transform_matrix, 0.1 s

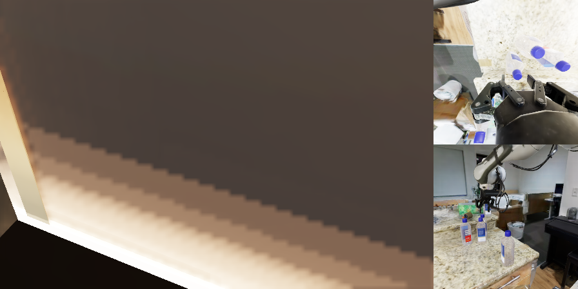R 712 109 206, 23 3 -97, -2 100 3, 65. Camera 129 945 849, 31 -68 -66, -91 -41 0
matrix: -0.973 -0.017 0.230 0.712 -0.011 1.000 0.029 0.109 -0.231 0.026 -0.973 0.206; gripper: 0.065

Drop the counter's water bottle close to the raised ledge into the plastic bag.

matrix: -0.976 0.000 0.219 0.719 0.000 1.000 -0.002 0.115 -0.219 -0.002 -0.976 0.202
